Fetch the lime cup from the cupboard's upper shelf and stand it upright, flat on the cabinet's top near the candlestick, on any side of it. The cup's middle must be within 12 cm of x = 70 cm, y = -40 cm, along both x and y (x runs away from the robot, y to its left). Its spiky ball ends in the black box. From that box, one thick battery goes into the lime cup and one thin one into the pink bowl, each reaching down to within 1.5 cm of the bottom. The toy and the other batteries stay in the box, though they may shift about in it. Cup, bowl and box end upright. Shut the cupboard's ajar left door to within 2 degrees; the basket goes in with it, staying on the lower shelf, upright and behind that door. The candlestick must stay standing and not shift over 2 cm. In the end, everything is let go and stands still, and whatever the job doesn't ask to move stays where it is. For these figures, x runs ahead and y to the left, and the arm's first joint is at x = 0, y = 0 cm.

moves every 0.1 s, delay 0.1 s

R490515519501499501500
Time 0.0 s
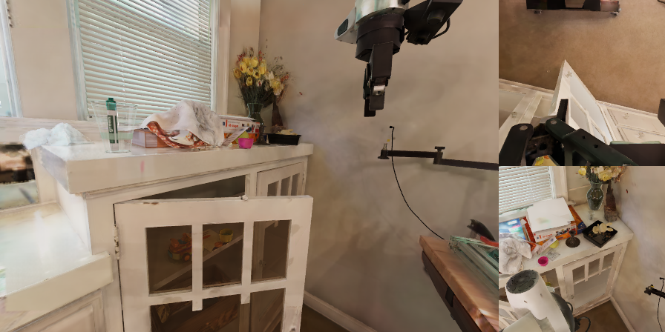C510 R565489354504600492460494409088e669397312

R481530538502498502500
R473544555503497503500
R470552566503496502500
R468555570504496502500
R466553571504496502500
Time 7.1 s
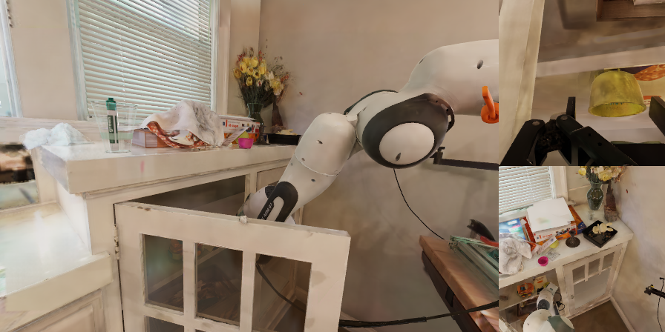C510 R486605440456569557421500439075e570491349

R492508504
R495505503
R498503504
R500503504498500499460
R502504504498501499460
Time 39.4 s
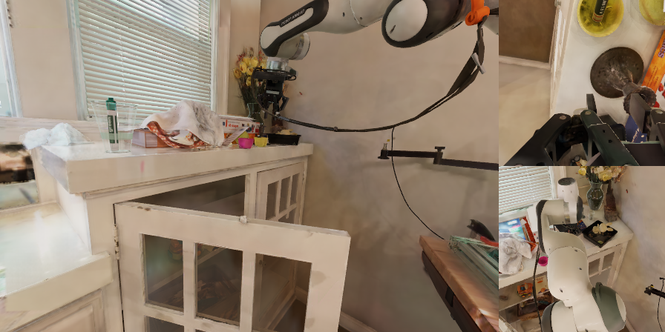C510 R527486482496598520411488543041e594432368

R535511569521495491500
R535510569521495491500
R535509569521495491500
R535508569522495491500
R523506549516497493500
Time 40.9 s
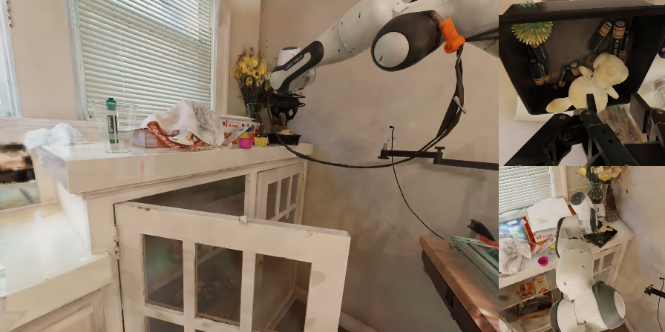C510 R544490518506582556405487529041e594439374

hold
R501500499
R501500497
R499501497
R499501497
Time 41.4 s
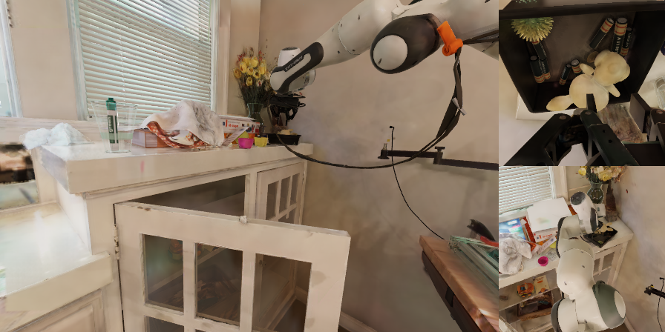C510 R545490519507582556405488530041e594440374

R499501497
R498501498
R498501498
R496514488500504503487
R493527478500508504487
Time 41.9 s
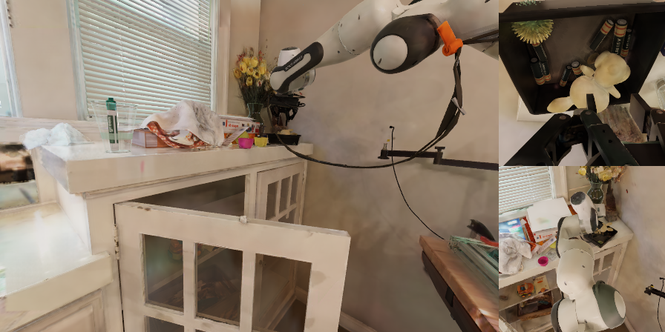C510 R545491518507583556406487531039e593440374

R493536479500507504490
R496538485501505503500
R503535496502503501500
R507533506503502501500
R507528510
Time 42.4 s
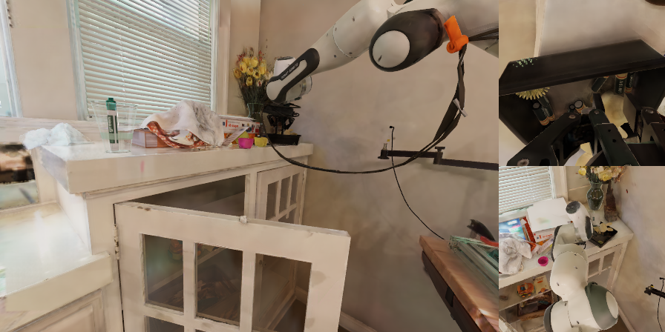C510 R542503512508584553409485538027e590441371

R505524511
R502519510
R500515508
R499510507
R498508506
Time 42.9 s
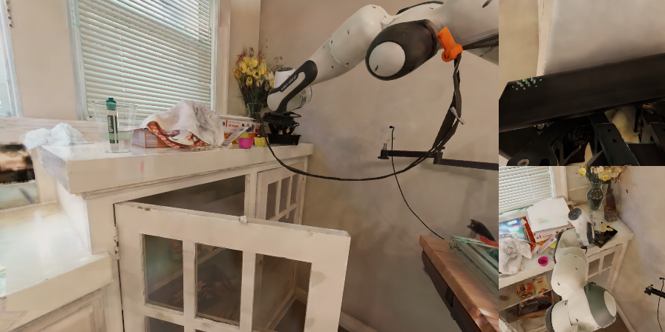C510 R544512514510584554409485539027e589444372

R498506505
R498505505
R498505504
R498505504
R498504504
R499504504
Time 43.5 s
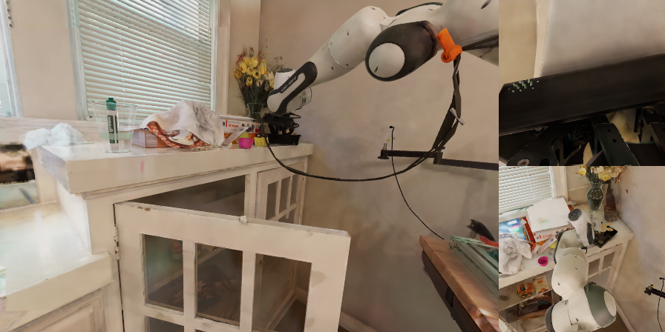C510 R544512515509583555409484539027e589445373

R500503502
hold
hold
hold
hold
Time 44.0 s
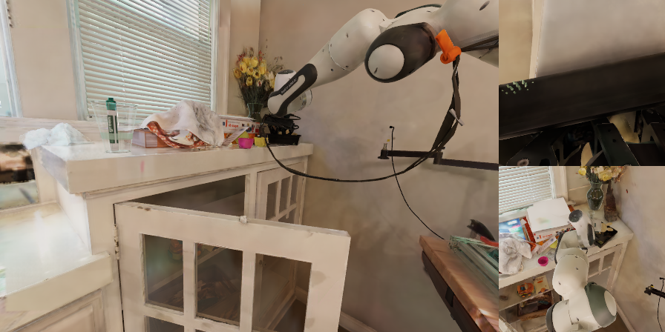C510 R543513516508583556409483538027e589445373

hold
R501501498
R501501498
R501501498
R501501498
R501501498
R501501498499500499473
R501501498499500499473
R501501498499500499476
R500500498499499499485
R499500498499499499491
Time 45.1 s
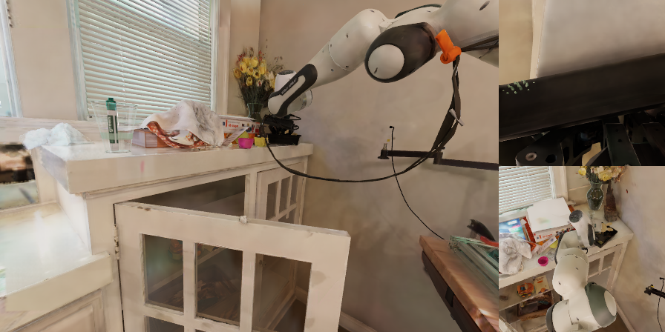C510 R544513516508583556409483538009e589445373

R499500498499499499491
R499500498499500500491
hold
hold
hold
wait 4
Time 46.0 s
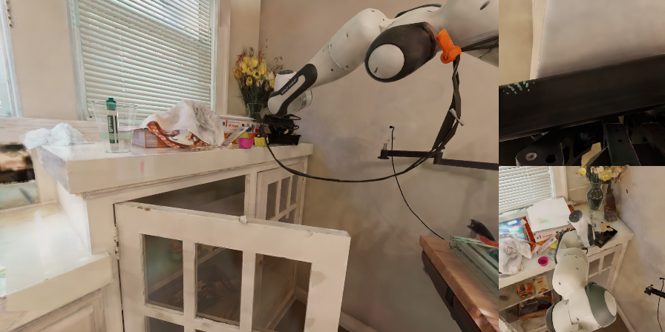C510 R544513516508583556409483538009e589445373

hold
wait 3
R500491498
R498482495
R498468491
R497453489
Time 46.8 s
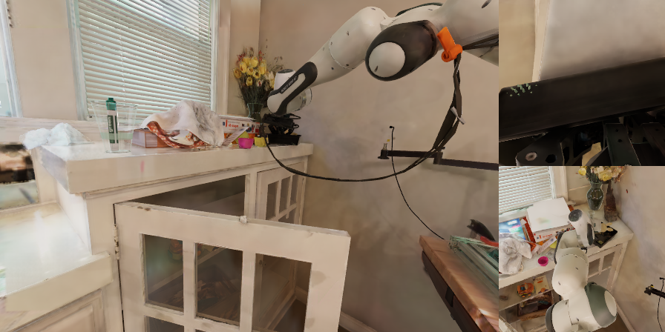C510 R543512514508584554409484538009e590444372

R496444480501499501491
R496441471500499501491
R493446455497498502491
R489453443495498504491
R485461435493497506491
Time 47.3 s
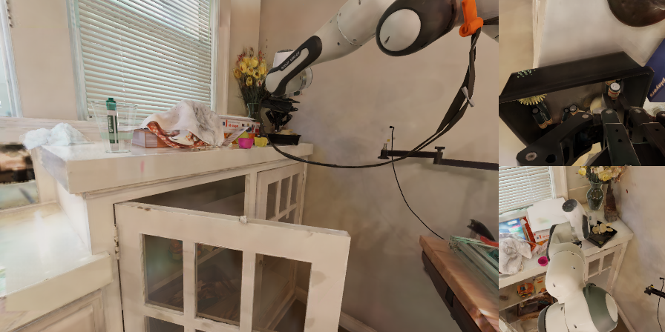C510 R537497504504586551409482538009e591433365

R484467431491497507491
R483475431490497508491
R481481432490497509491
R478488434489497511491
R474493435488498512491
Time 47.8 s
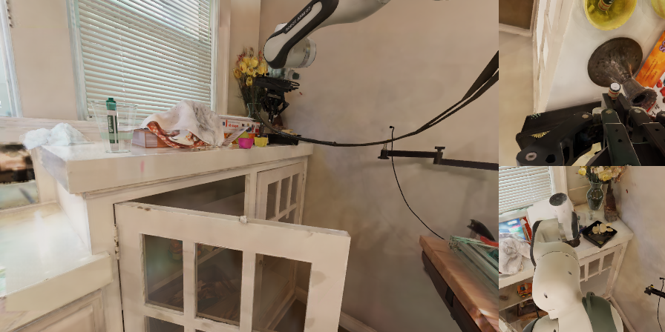C510 R525489476493593537408480534009e595419352

R472496436487498513491
R471497437487499513491
R472500443488499513491
R473503448489500512491
R476509457490501511491
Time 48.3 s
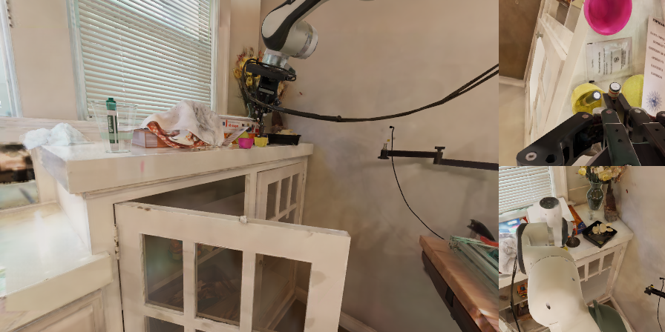C510 R511490449480596518409474532009e600411346

R478513465492501510491
R480516472493502509491
R479518477495502509491
R487510492498502508491
R495503505501503506491
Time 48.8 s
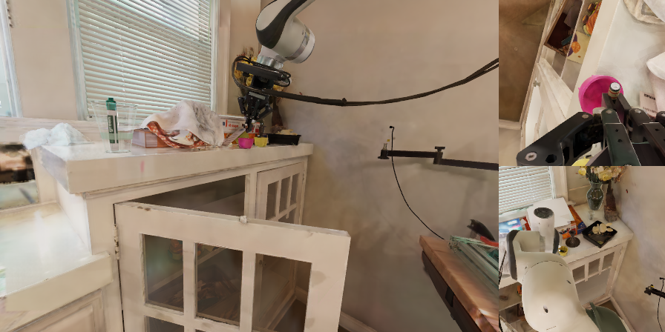C510 R500498429471596503410472533009e601410344

R501497516503504505491
R503493520504504504491
R503493521505504504491
R503493521505504504491
R504494517503503503491
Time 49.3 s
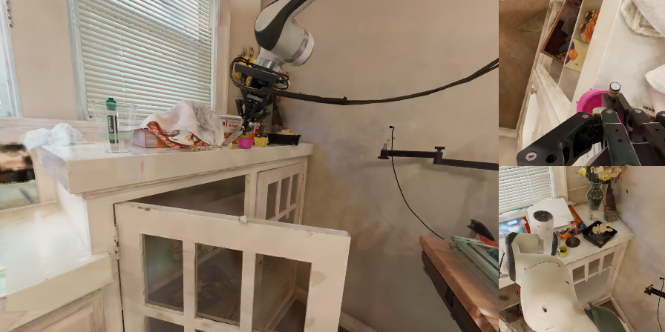C510 R499499428469595503411470534009e601410343

R504496511502502502491
R502498506
hold
hold
R499501499
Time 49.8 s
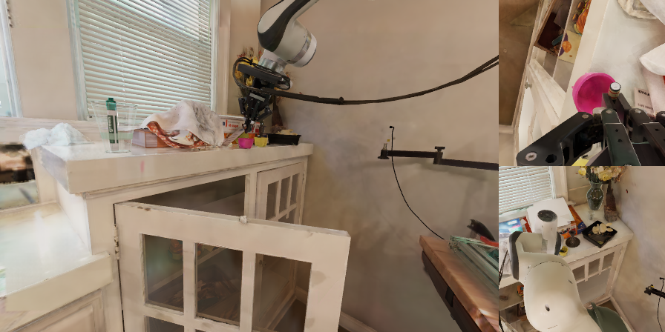C510 R500498432467594505412467535009e602409344

R499500498
R499500499
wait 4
R499507501
R497514502
R496519502
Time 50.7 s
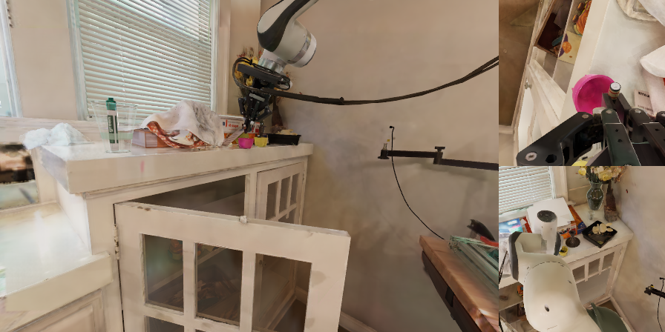C510 R500498432467594505412467535009e602409344

R495523503
R494522503
R494519503
R495514502
R496509502
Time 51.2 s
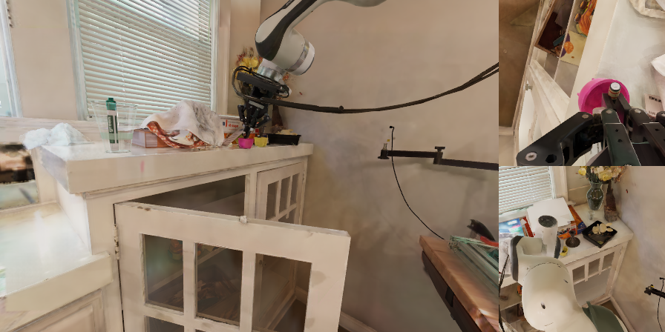C510 R500504432467594505412467535009e600411344

R496505502
R496503502
R496503502500500500514
R496502502500500500509
R497502503500500500509
